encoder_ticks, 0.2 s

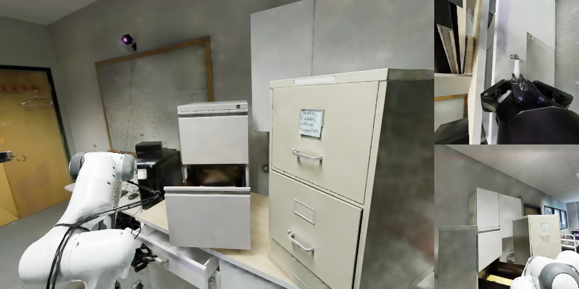R joints 42 51 14 -125 -99 108 68, 400 268 -82, 78 -40 -48, -53 -1 -85, 12. Camera -185 -549 738, 81 53 -24, 54 -84 -5
2527,2633,2205,628,921,3281,2820,12

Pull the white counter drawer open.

2568,2622,2263,564,988,3247,2871,0
